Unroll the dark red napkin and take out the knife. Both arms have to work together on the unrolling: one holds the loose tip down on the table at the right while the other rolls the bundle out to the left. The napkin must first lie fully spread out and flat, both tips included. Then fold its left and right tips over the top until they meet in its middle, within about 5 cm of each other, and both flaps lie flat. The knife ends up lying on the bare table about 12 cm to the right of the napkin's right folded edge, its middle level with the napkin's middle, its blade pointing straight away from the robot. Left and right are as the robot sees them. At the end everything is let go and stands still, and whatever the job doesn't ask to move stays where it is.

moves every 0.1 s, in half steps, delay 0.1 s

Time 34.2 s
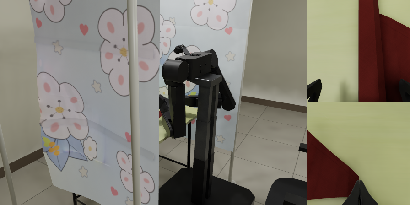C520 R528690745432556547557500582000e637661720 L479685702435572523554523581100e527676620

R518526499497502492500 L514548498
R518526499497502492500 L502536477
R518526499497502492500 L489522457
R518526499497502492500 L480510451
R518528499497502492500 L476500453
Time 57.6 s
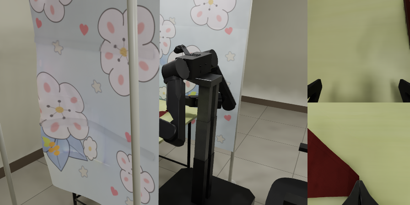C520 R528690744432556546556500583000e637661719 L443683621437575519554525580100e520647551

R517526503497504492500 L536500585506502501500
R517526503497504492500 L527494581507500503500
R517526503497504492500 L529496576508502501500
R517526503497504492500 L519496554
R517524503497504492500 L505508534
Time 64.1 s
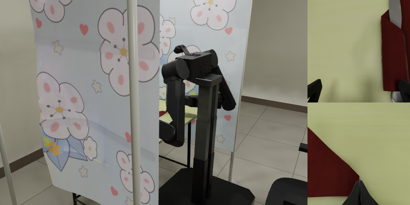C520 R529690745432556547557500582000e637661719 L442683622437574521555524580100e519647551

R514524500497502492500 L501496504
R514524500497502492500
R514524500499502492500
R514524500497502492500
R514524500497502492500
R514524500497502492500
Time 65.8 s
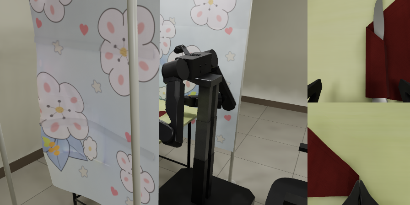C520 R529690745432556547557500582000e637661719 L442685631436574523555523580100e518652557

R514524500497502492500 L505550503
R514524500497502492500 L507552507
R514524500497502492500 L499536494
R514524500497502492500 L491520483
R512524500499502494500 L486508478
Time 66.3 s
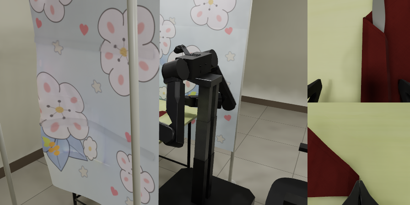C520 R529690745432556547557500582000e637661719 L442692631437574523555522581100e519653558

R514524500497502494500 L483504472
R514524500497502492500 L482502475
R514524500497502492500 L486506474
R514524500497502492500 L490500473
R514524500497502492500 L489494471
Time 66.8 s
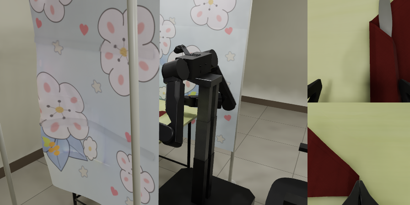C520 R529690745432556547557500582000e637661719 L438690628436573524556521580100e517651556

R514524500497502492500 L489488471
R514524500497502492500 L492488475
R514524500497502492500 L496494478
R514524500497502492500 L497498480
R514524500497502492500 L497502482
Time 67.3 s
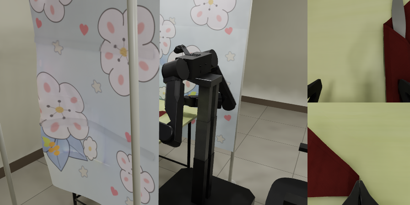C520 R529690745432556547557500582000e637661719 L435688623436574522554522581100e516649553

R514524500497502492500 L495504481
R514524500497502492500 L492510475
R514524500497502492500 L489514469
R514524500497502492500 L488518465
R514524500497502492500 L488518465
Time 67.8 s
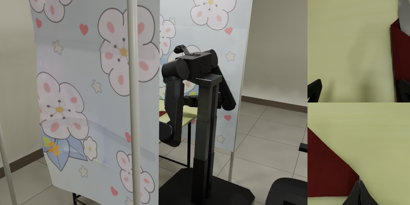C520 R529690745432556547557500582000e637661719 L432688619436573524555522581100e516646551

R514524500497502492500 L493516469
R514524500497502492500 L496514472
R514524500497502492500 L513478482
R514524500497502492500 L528446483
R514524500497502492500 L524448498
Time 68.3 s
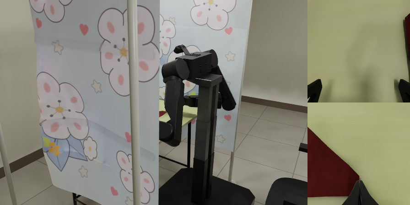C520 R529690745432556547557500582000e637661719 L433686614437575521554522581100e516644549

R514524500497502494500 L511472506
R514524500497502492500 L505496503
R514524500497502492500
R514524500497502492500
R514524500497502492500
R514524500497502492500
R514524500497502494500
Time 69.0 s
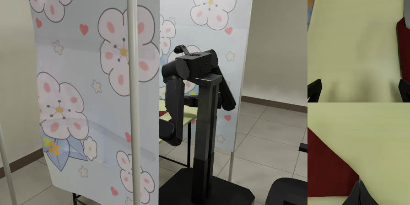C520 R529690745432556547557500582000e637661719 L434682615436574522555523581100e517643548

R514524500497502492500
R514524500497502492500
R512524500497502492500
R514524500497502492500 L512504526
R514524500497502494500 L523510553
R514524500497502494500 L525508567506504499500
R514524500497502492500 L520502576508502501500
R514524500497502492500 L516500574
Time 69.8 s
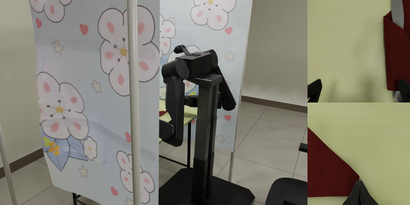C520 R529690745432556547557500582000e637661719 L439685621437575519555526580100e518646551

R514524500497502492500 L518502576508502501500
R514524500497502492500 L512514549508502501500
R514524500497502492500 L500526522
R514524500497502492500 L498540514
R514524500497502492500 L500552510
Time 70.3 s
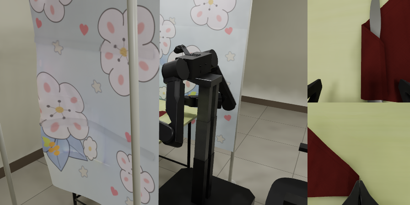C520 R529690745432556547557500582000e637661719 L443689631437574523556524580100e518652556

R514524500497502492500 L492532501
R514524500497502492500 L485514492
R512524500497502492500 L477504483
R512524500497502492500 L476504476
R514524500497502494500 L473502468
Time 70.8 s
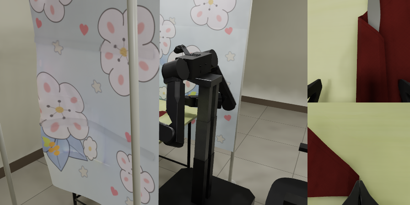C520 R529690745432556547557500582000e637661719 L440692629437574523556522580100e519652557

R514524500497502494500 L473500472
R514524500497502492500 L483504482
R514524500497502492500 L485500480
R512524500497502492500 L487494482
R514524500497502492500 L484486476
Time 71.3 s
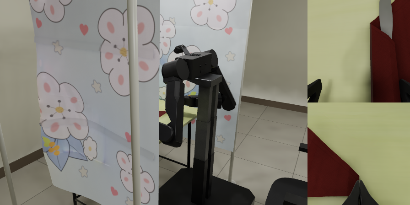C520 R529690745432556547557500582000e637661719 L438690627437574524556522580100e517650555

R514524500497502492500 L484482476
R514524500497502494500 L489490484
R514524500497502494500 L495496495
R514524500497502492500
R514524500497502492500
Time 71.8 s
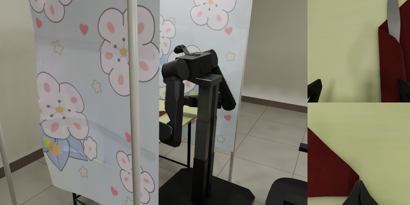C520 R529690745432556547557500582000e637661719 L436688623436574522555523580100e516648553

R514524500497502492500
R514524500497502492500
R514524500497502492500
R514524500497502492500
R514524500497502492500 L508498513
R514524500497502492500 L516496524
R514524500497502492500 L515502530
R512524500497502492500 L513514530
R512524500497502492500 L509522519
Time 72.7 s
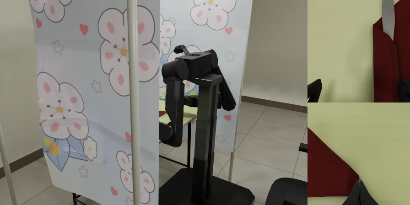C520 R529690745432556547557500582000e637661719 L439690626437574522555523580100e517650554

R514524500497502494500 L506526515
R514524500497502494500 L498522500
R514524500497502492500 L488512490
R514524500497502492500 L481504481
R512524500497502492500 L478502477
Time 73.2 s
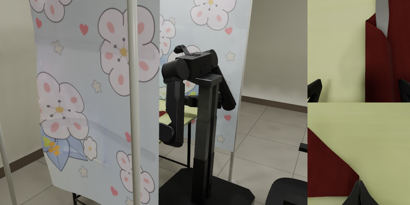C520 R529690745432556547557500582000e637661719 L439692626437574523555522580100e518651555

R514524500497502492500 L476498476
R514524500497502492500 L478498477
R514524500497502492500 L477492473
R512524500497502492500 L477488469496496501500
R514524500497502492500 L474484466494496501500
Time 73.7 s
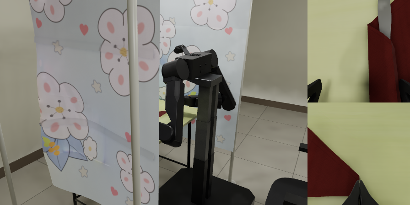C520 R529690745432556547557500582000e637661719 L437691626439574527558519580100e517649553

R514524500497502492500 L474480462494494503500
R512524500497502494500 L476488467494494503500
R514524500497502494500 L484500474494494501500
R514524500497502492500 L494508485
R514524500497502492500 L497506492
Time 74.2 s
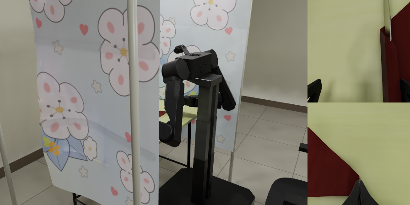C520 R529690745432556547557500582000e637661719 L434688622437574524555521580100e515647552

R514524500497502494500 L497506492
R514524500497502494500 L497506492
R514524500497502492500 L497504494
R514524500497502492500 L497502496
R514524500497502492500
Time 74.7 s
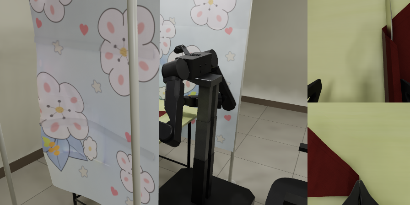C520 R529690745432556547557500582000e637661719 L434688621437574523555522581100e515647552

R514524500497502492500
R512524500497502492500
R512524500497502492500
R514524500497502492500
R514524500497502492500
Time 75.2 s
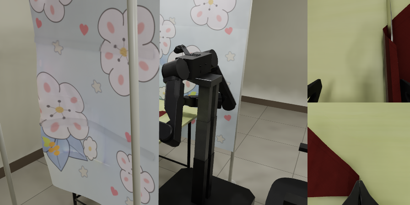C520 R529690745432556547557500582000e637661719 L434688621437574522555522581100e515646551

R514524500497502492500
R514524500497502494500
R512524500497502494500 L495500493
R514524500497502492500 L489502484
R514524500497502492500 L486506476
R512524500497502492500 L488512474
R512524500497502492500 L493512479
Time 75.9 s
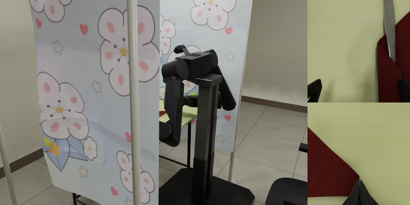C520 R529690745432556547557500582000e637661719 L431689617436574522555523580100e515645550

R512524500497502492500 L493506483
R514524500497502494500 L506480489
R514524500497502494500 L519458495
R514524500497502492500 L524460512
R514524500497502492500 L519472527507504503500
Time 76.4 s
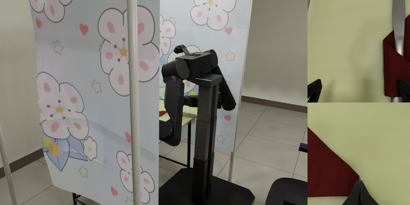C520 R529690745432556547557500582000e637661719 L432686614437575520554524581100e515643548

R514524500497502492500 L516488526
R512524500497502492500 L516494522
R514524500497502492500 L518496523
R514524500497502492500 L521498527
R514524500497502492500 L519496527
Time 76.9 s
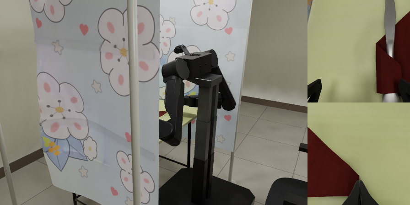C520 R529690745432556547557500582000e637661719 L434684616437575520554524581100e516643548

R512524500497502494500 L512494524
R512524500497502494500 L507492519
R514524500497502492500 L506494515
R514524500497502492500 L506494515
R514524500497502492500 L506494515
R514524500497502492500 L506494515
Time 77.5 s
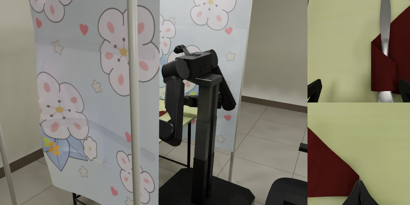C520 R529690745432556547557500582000e637661719 L435684617437575521554523581100e516644549

R514524500497502492500 L506498511
R514524500497502492500 L503498508
R512524500497502494500
R512524500497502494500
R514524500497502492500
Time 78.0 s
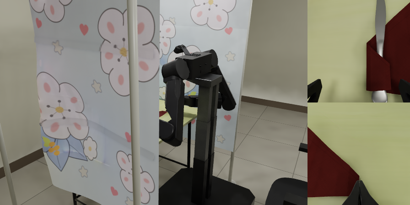C520 R529690745432556547557500582000e637661719 L436684619437574522555522581100e517645549

R514524500497502492500
R514524500497502492500 L499518504
R514524500497502492500 L498534511
R514524500497502492500 L498550511
R512524500497502494500 L489550510
R512524500497502494500 L483530495
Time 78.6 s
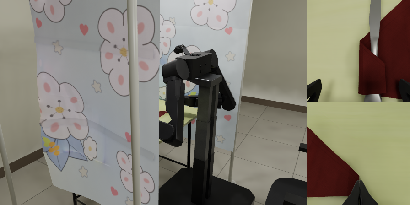C520 R529690745432556547557500582000e637661719 L437692621437574523555522580100e517647551

R514524500497502492500 L481514481
R514524500497502492500 L475502472
R514524500497502492500 L474504464
R514524500497502492500 L471504456
R512524500497502492500 L471502456
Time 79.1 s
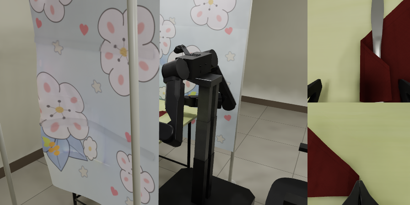C520 R529690745432556547557500582000e637661719 L433692619437574524555521581100e517647551

R514524498497502492500 L476500461
R514524498497502494500 L478500461
R514524500497502494500 L482496462
R514524500497502492500 L484492464494498499500
R514524498497502492500 L484488464
